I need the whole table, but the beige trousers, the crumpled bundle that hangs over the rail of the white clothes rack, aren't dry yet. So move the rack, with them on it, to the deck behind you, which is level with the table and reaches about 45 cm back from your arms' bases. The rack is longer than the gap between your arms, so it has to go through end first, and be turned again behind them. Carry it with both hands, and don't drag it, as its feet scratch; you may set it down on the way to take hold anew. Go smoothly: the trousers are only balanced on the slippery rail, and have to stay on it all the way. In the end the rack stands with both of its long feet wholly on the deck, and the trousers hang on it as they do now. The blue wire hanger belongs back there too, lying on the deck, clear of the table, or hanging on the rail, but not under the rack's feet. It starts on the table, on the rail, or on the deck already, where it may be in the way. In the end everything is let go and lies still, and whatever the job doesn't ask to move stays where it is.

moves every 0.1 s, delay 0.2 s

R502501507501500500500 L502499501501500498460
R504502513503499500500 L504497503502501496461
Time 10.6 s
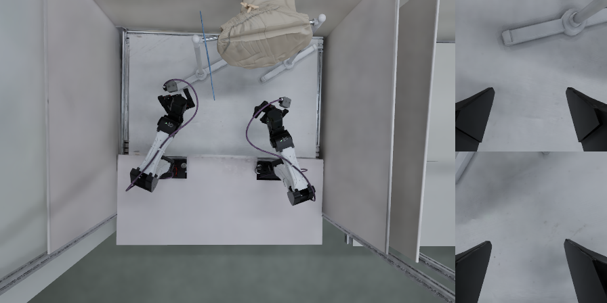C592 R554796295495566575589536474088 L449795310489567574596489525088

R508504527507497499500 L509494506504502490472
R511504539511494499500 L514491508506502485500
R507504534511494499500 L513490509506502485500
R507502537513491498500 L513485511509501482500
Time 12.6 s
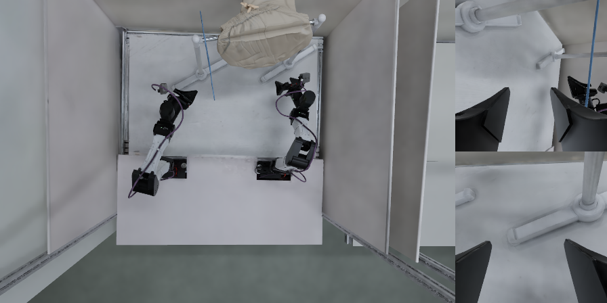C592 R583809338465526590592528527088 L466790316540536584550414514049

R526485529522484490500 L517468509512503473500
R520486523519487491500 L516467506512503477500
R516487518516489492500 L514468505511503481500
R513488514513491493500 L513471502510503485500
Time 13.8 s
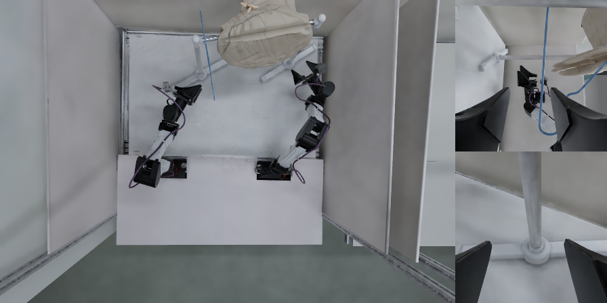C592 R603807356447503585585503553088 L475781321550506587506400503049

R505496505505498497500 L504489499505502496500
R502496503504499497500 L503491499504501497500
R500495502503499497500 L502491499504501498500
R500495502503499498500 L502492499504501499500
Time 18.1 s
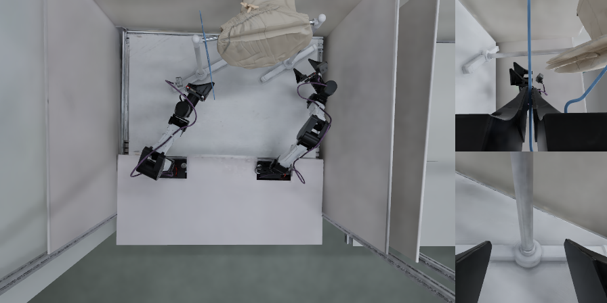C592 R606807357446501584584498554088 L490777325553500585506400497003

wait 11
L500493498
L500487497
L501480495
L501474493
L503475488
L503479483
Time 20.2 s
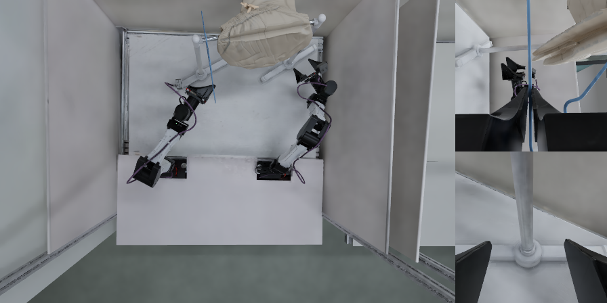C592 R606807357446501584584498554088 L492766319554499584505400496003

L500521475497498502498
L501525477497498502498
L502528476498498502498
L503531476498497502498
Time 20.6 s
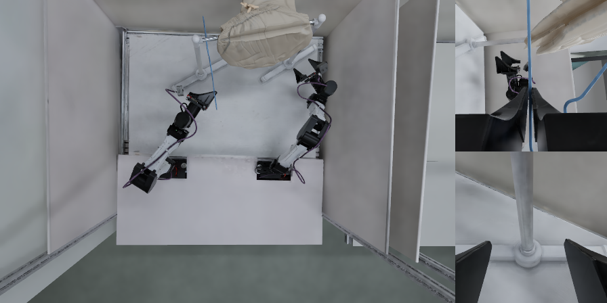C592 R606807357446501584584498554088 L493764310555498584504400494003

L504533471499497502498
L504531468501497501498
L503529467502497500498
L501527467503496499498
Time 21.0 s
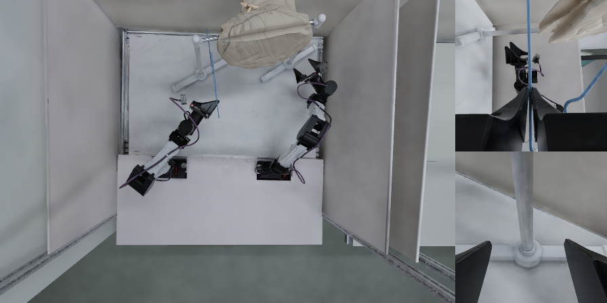C592 R606807357446501584584498554088 L496773301555503583507400499003

L500526467503496499498
L499526466503496499498
L497518476503496499498
L501515477501497500498
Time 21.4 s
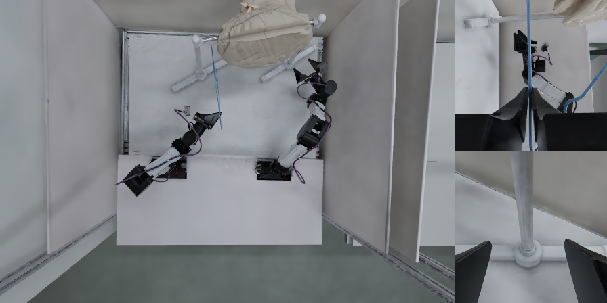C592 R606807357446501584584498554088 L499782289556504582508400499003

L507512475499499501498
L512516468497501503498
L510519473497502504498
L505524473495504506498
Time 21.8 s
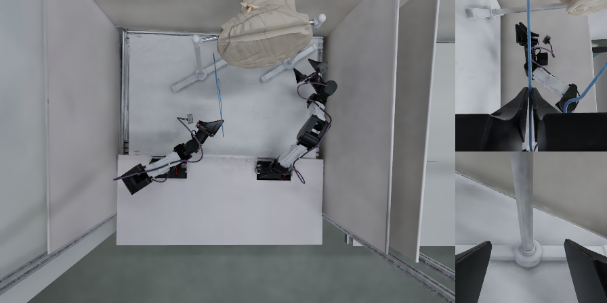C592 R606807357446501584584498554088 L502784280558503582507400498003

L503525470495507508498
L505525461495511509498
L504524469495509508498
L504520471496509509498
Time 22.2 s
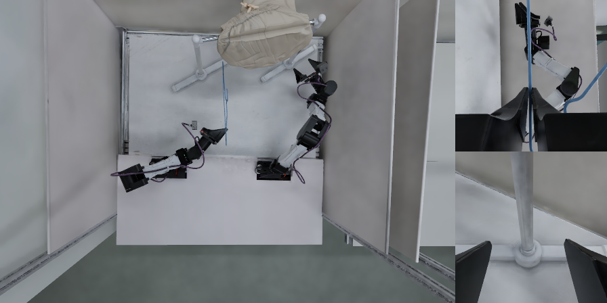C592 R606807357446501584584498554088 L507784270564505577509400499003

L504514470497509510498
L507504463498512509498
L506499470499510507498
L510481471502510507498
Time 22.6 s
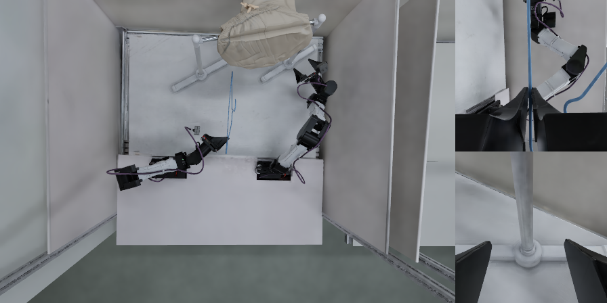C592 R606807357446501584584498554088 L508785259572510569514401499003

L514470467505511509498
L516455461510512511498
L515447459514512513498
L510451463516509516498
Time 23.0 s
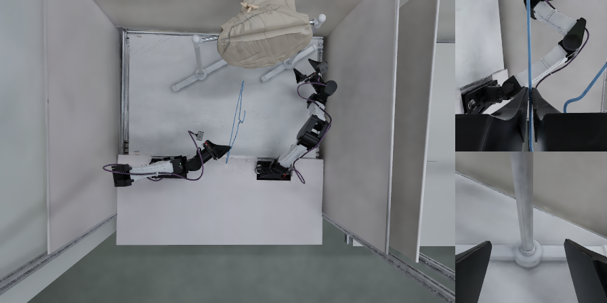C592 R606807357446501584584498554088 L512776247580511559516401496003

L507457465518508520498
L507475464518509522498
L506492465517509523498
L505507469516508522498
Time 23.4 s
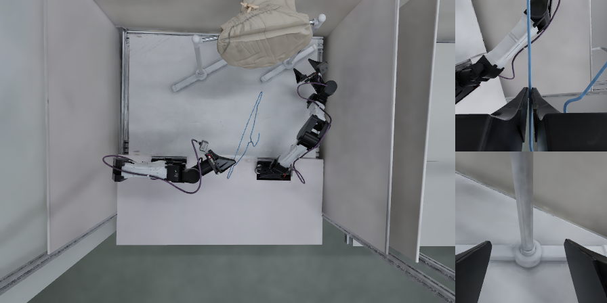C592 R606807357446501584584498554088 L515752233588507548518404480003

L504520467516510521498
L504524464516511519498
L503524469514510516498
L508525468514510516498
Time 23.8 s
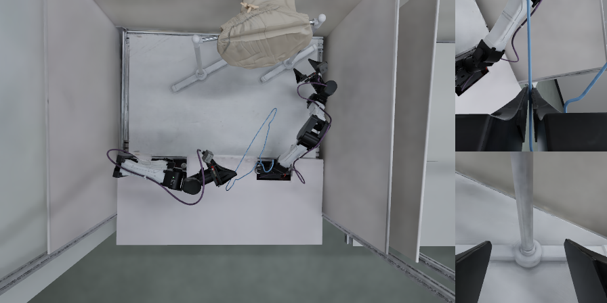C592 R606807357446501584584498554088 L516747220592514538528411465003

L512526469515509516498
L514524473514508514498
L520528473515507515498
L525529477515506515498
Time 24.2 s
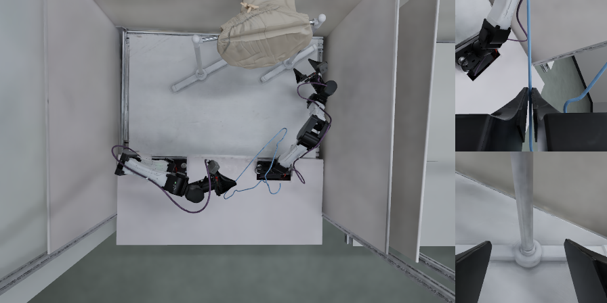C592 R606807357446501584584498554088 L517753209594522528533419451003

L527526479514505514498
L531528480515505515498
L532528481515505515498
L534527483515504515498
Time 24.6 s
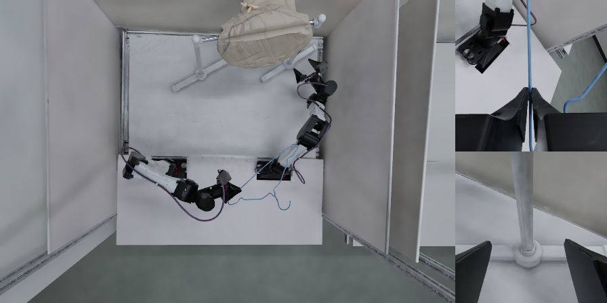C592 R606807357446501584584498554088 L523759201592530524539431439003

L535530482515504515498
L533532480515504516498
L533534480515505516498
L523527487512503512498
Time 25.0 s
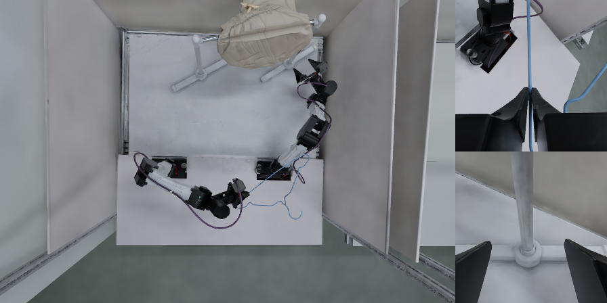C592 R606807357446501584584498554088 L534766194589539525544444430003

L522529488511503512498
L522531486511503512498
L529532481512504512498
L524532484511503510498
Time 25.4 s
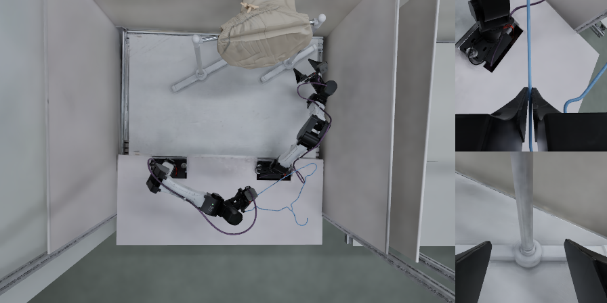C592 R606807357446501584584498554088 L542772189585546525546457423003

L521537485511503511498
L521535486511503511498
L527533483511503510498
L522531486510502508498
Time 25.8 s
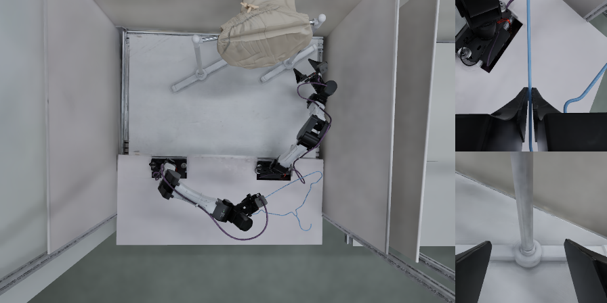C592 R606807357446501584584498554088 L550780182582551526546467418003

L517540489511502510498
L514544491511501510498
L518545491511501510498
L515540494510500508498
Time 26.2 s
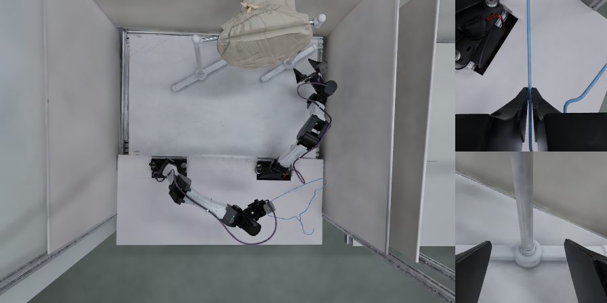C592 R606807357446501584584498554088 L557787176579555526545476414003

L511545497510499509498
L508547501510499510498
L510550501511498510498
L508544503510498509498
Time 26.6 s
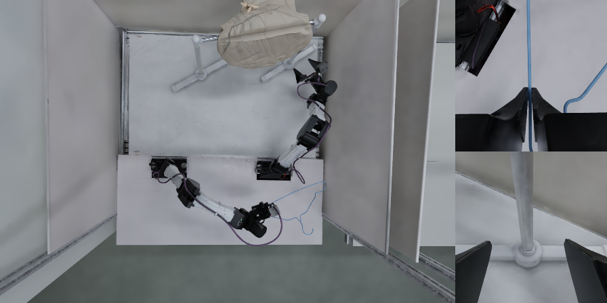C592 R606807357446501584584498554088 L561798172576559528545484412003

L505548505510498509498
L503549507509498509498
L505551508509497509498
L505544508508497507498
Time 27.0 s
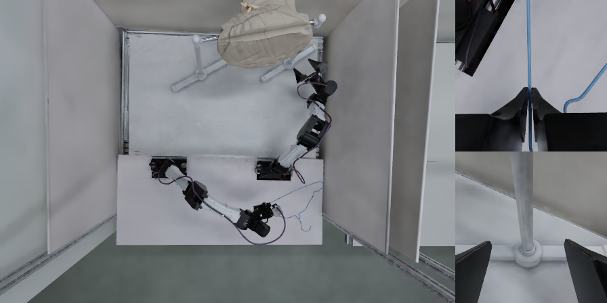C592 R606807357446501584584498554088 L564810171571563531546492411003

L502546508507497506498
L498543509506498504498
L498539509505498502498
L498542509505498502498
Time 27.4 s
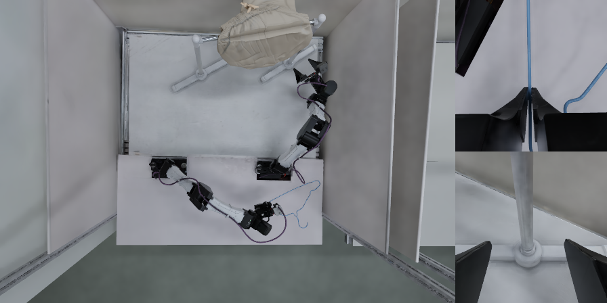C592 R606807357446501584584498554088 L565821170567566533546498411003

L499538509505498501498
L501530507504498500498
L500531508504498501498
L499531509505498502498
